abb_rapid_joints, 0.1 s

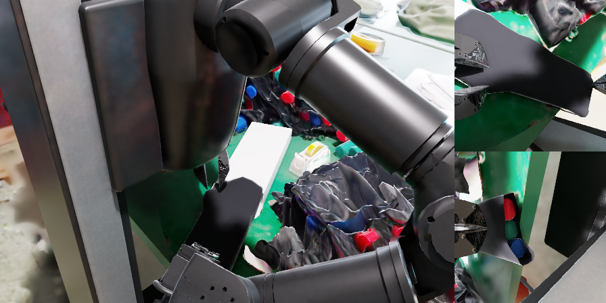R joints -15 -66 138 -121 158 36 63, -53 -131 69, 49 50 -72, -42 85 31, 0. L joints -26 58 -72 -136 -17 22 -63, 137 40 70, -31 -45 -84, -72 69 -10, 26. Camera -402 -561 716, 57 59 -57, 72 -70 0
T_ROB_R: MoveAbsJ [-15.2,-66.2,138.2,-120.8,158.4,36.4,62.7], vmax, fine, tool0;
T_ROB_R: g_MoveTo 0.0;
T_ROB_L: MoveAbsJ [-26.0,58.3,-72.4,-135.9,-17.2,21.6,-62.9], vmax, fine, tool0;
T_ROB_L: g_MoveTo 26.0;

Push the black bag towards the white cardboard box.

T_ROB_R: MoveAbsJ [-22.9,-75.4,140.9,-126.3,151.9,34.8,50.8], vmax, fine, tool0;
T_ROB_L: MoveAbsJ [-14.6,70.7,-70.3,-138.4,-7.6,15.6,-44.4], vmax, fine, tool0;
T_ROB_L: g_MoveTo 0.0;
